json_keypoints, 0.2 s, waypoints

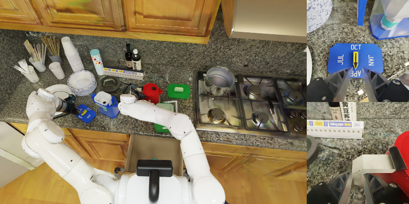R 648 134 88, 75 -5 -65, -7 -100 0, 13. L 496 485 80, 35 -24 -91, -55 -83 1, 17. Camera -104 6 1113, 55 1 -83, 3 -100 1
{"right": {"points": [558.0, 140.1, 166.4, 649.7, 150.0, 87.9, 647.3, 117.1, 87.8]}, "left": {"points": [454.4, 514.2, 188.5, 485.8, 470.0, 79.9, 506.2, 500.8, 79.6]}}

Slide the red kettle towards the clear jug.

{"right": {"points": [558.0, 140.3, 166.5, 649.1, 143.5, 87.9, 647.7, 123.6, 87.9]}, "left": {"points": [457.8, 514.4, 182.6, 489.5, 470.1, 74.0, 510.5, 501.9, 73.8]}}
